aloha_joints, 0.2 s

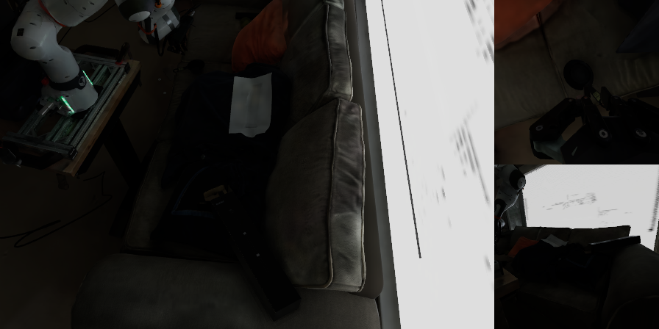R joints 16 61 43 -119 -110 145 -25, 236 509 87, 23 23 -95, -19 -94 -28, 24. Camera 905 -796 1269, -14 53 -84, 97 26 0
[0.281, 1.066, 0.746, -2.075, -1.925, 2.529, -0.434, 0.28]

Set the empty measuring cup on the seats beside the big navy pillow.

done
